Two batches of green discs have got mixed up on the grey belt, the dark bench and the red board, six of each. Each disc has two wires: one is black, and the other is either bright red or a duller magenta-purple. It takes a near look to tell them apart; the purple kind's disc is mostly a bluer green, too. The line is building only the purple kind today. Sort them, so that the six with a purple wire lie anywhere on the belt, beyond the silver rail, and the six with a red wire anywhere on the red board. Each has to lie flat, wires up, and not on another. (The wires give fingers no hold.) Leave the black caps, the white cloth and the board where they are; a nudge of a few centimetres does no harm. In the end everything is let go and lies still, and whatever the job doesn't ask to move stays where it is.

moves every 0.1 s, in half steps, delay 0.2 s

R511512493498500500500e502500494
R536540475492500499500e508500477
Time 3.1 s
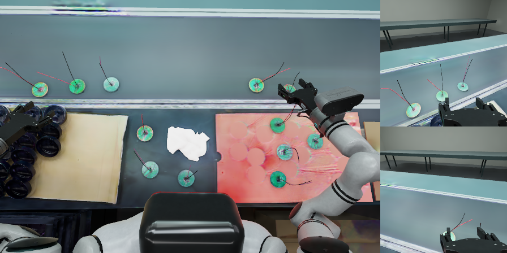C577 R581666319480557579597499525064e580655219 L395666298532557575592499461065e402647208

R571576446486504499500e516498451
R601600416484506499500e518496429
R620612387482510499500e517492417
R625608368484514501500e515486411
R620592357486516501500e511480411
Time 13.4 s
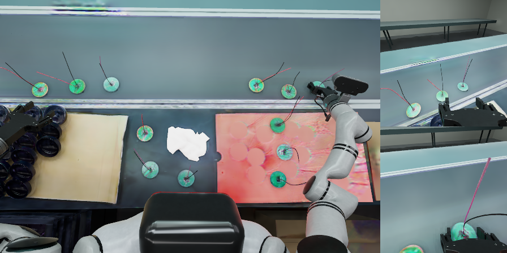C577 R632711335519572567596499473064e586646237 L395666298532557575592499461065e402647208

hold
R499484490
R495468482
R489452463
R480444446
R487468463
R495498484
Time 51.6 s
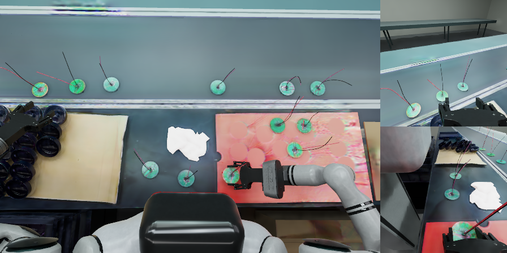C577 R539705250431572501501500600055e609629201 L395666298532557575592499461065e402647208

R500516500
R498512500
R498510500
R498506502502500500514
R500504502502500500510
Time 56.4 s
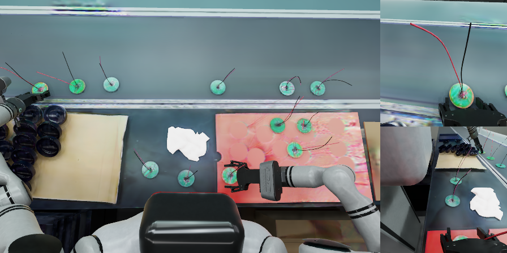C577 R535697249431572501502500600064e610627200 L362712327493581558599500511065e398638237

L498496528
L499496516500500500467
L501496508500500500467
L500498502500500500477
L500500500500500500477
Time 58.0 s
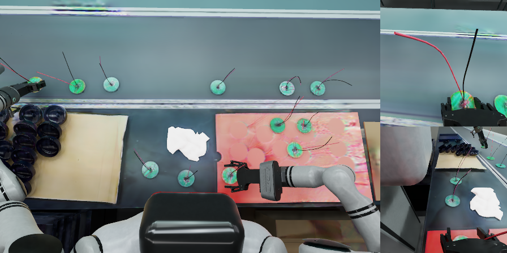C577 R535697249431572501502500600064e610627200 L364700332495581559600500509056e397635239

hold
L512500505500502500490e502500504
L544502524500510500490e509500513
L592502550500518498490e518502524
L645500572502528496490e529504534
L690494582506538497490e541506541
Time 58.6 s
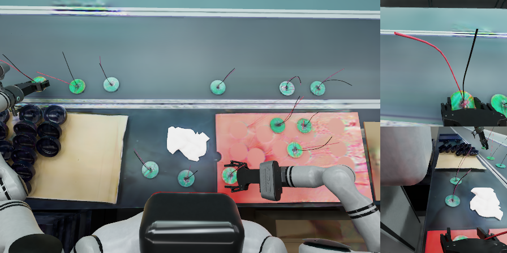C577 R535697249431572501502500600064e610627200 L376701338500581558600500500056e400636243

L732492579506544495490e548508546
L770490564504550494490e558504551
L798486542506556497490e566500552
L816482512506560497490e570498550
L823482472504562496490e576494548
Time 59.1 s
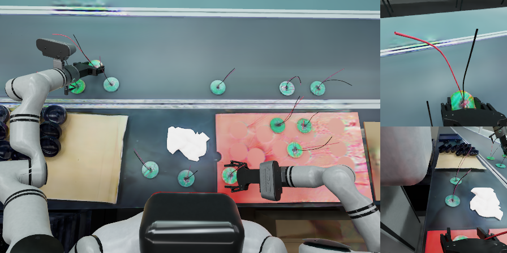C577 R535697249431572501502500600064e610627200 L432700352523579557593498464056e411636252

L814482433504564496490e579492543
L795488398502564498490e579490537
L762496369500562500490e578488530
L725500352500558502490e574488522
L681508344500552504490e567488515
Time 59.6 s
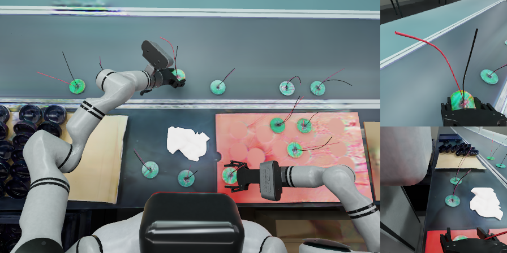C577 R535697249431572501502500600064e610627200 L506699333551578537560499420056e429634262

L641512351500546504490e557488511
L601514372500538504490e548490508
L566512403500528504490e536492505
L537506441500516502490e522494502
L516500477500506500490e510498501
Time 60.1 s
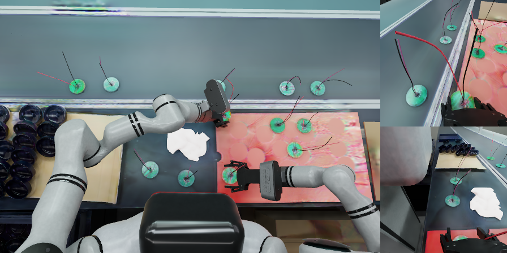C577 R535697249431572501502500600064e610627200 L539703298557581515526500404056e442632265

L506498495
L504498498
hold
hold
hold
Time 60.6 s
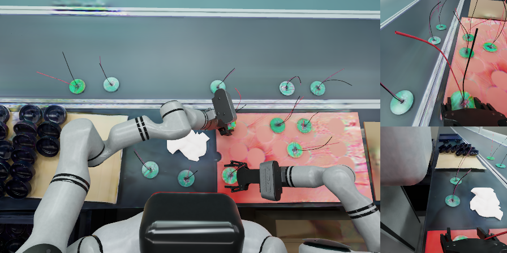C577 R535697249431572501502500600064e610627200 L540703296557581515525500403056e445632265

L508514501
L512528499
L510528495
L508522495
L504516498e505490506
L500514498e501486510
L500502504500500500514
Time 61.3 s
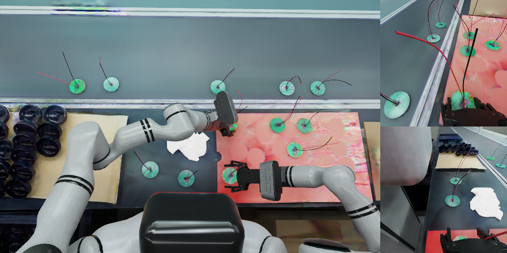C577 R535697249431572501502500600064e610627200 L543709295557581514525500403056e447633264

L498500504500500500509
L498500502500500500508
hold
hold
hold
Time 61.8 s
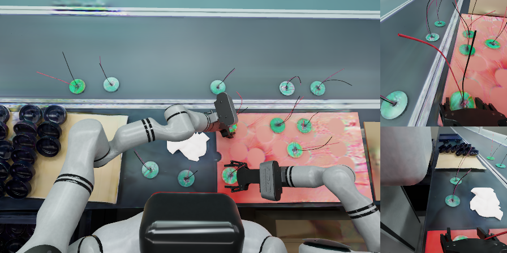C577 R535697249431572501502500600064e610627200 L543709295557581514524500403064e447631265

hold
L496486500
L492470497
L484446497
L478432500
L484456505
L494486505
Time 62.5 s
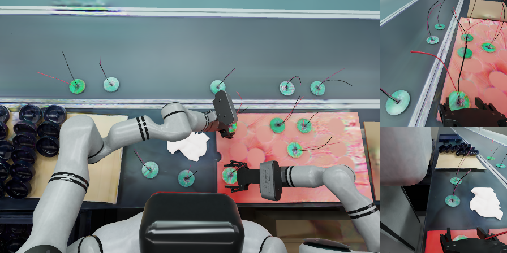C577 R535697249431572501502500600064e610627200 L540699295557581514525499403064e443628267

Le500490506
hold
hold
hold
hold
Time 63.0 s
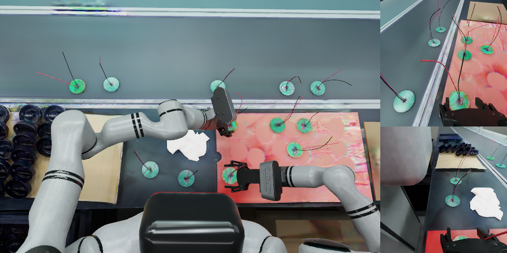C577 R535697249431572501502500600064e610627200 L539698295557581514525500403064e441626269

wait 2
L496500498e496500500
L484502497498502500500e486508497
L466506495494502500500e471518490
L450510492490500499500e455528482
L437510485488500497500e444534475
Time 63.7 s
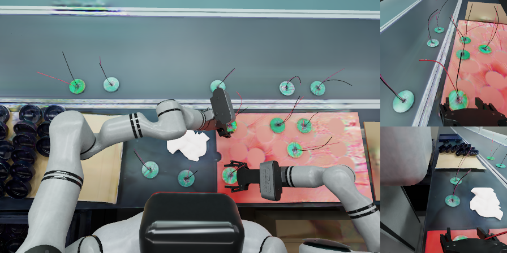C577 R535697249431572501502500600064e610627200 L537698294558581512523499403064e438628267

L423510482486502495500e433540464
L411510479487502493500e426544454
L402510474489502493500e422544442
L394506467491504491500e422544427
L389504463493504489500e423540415
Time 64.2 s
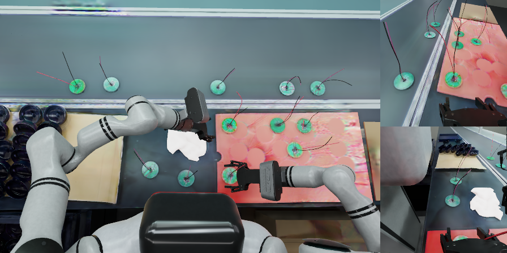C577 R535697249431572501502500600064e610627200 L518699289562578503517490402064e423637257

L383504456497504490500e425534406
L380504450501506492500e432528398
L380502442503506492500e441520393
L385502436504504494500e449512389
L393500431506504497500e459504390
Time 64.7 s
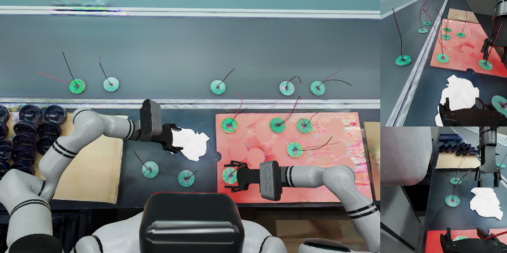C577 R535697249431572501502500600064e610627200 L490698278569572498508490401064e406644235

L404498428506506498500e468498399
L415498429506506500500e477492408
L429498434506506500500e485490418
L444498443504506500500e489490433
L459498457502504502500e494490451
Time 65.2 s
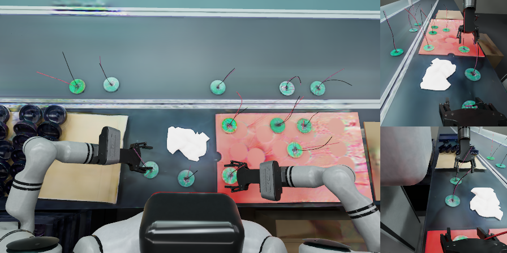C577 R535697249431572501502500600064e610627200 L467697261570571499501499400064e398645213

L476498474e496492470
L489498487e499496486
L496498496
hold
hold
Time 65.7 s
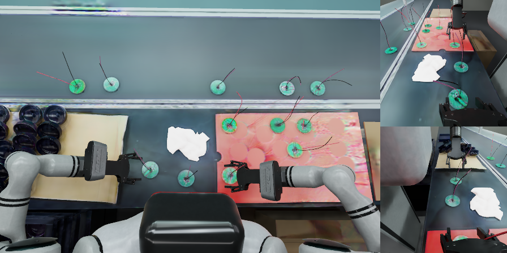C577 R535697249431572501502500600064e610627200 L462697255569572499499500400064e398644204

hold
L502522500
L504546498
L508552499
L510544499
L516534501
L520528500
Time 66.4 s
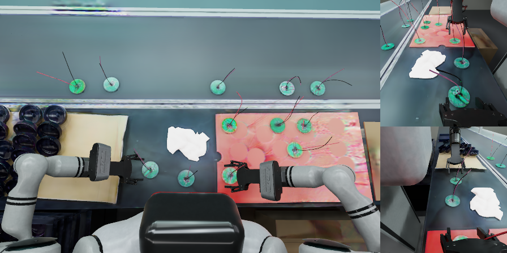C577 R535697249431572501502500600064e610627200 L463706255569572499498500400064e400646204

L524518500
L526514500
L526508500
L526502500
L514500501502500498469
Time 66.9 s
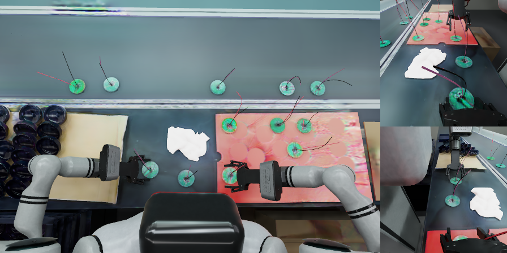C577 R535697249431572501502500600064e610627200 L468710255569572499499499400064e404648204

L506500502502500498469
L502500500500500500478
L500502500500500500478
L500502500500500500478
L500484506
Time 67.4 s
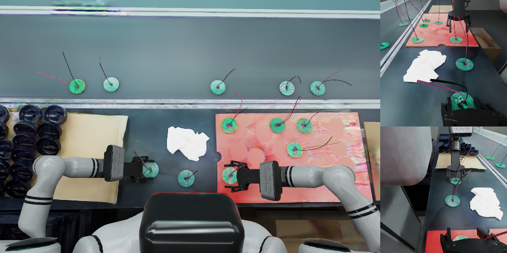C577 R535697249431572501502500600064e610627200 L470710255570572499498500400055e404649204

L499468512500496500490
L497446532502490500490
L496436548500484500490
L497458534502490500490
L499488510
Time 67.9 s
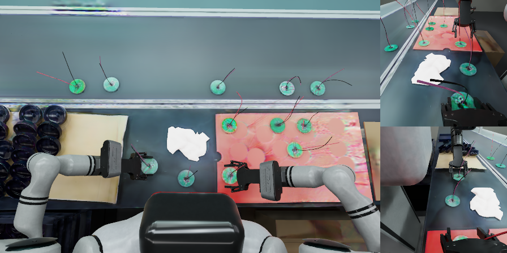C577 R535697249431572501502500600064e610627200 L470701261570572504507499400055e403648205

hold
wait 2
L494504520500494502490e501502510
L488514579500478506490e505506537
L479520657502458506490e514512571
L479514711504446504490e526512598
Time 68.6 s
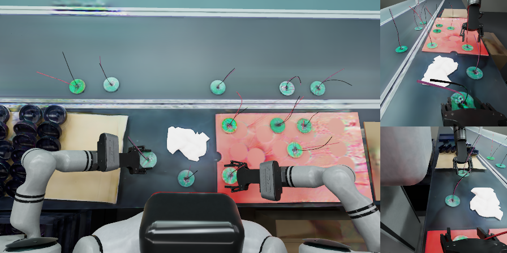C577 R535697249431572501502500600064e610627200 L468701273566574513520499402055e404648214

L483502729504440502490e537506609
L494490720506442498490e545500608
L504482693506450495490e548494596
L512480643504464494490e544490576
L513484587504478496490e530492549
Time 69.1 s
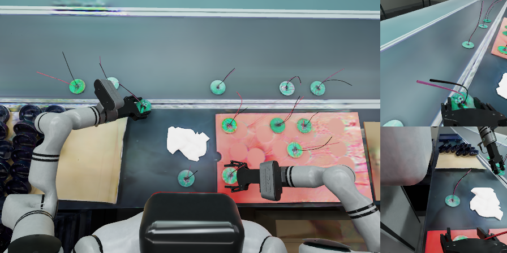C577 R535697249431572501502500600064e610627200 L463702321553573542563500422055e410649232

L511492535502492498490e512496519
L503498508
hold
hold
hold
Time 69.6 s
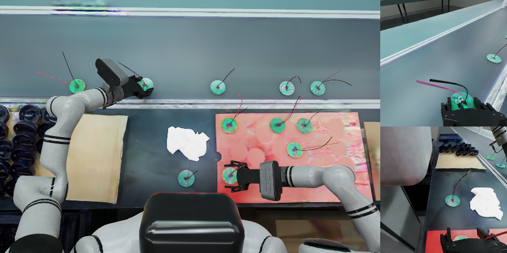C577 R535697249431572501502500600064e610627200 L464700332550572549570500428055e415648241

L501520508
L499542518
L503542514
L507528511
L505518506
L504516504
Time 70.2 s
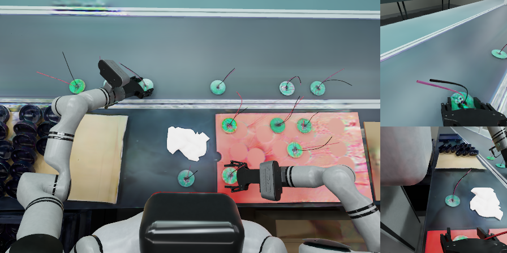C577 R535697249431572501502500600064e610627200 L464708335550572548570500428055e417648242

L504510502
L504508502
L502502502500500500514
L502500500500500500510
L502500500502500500508
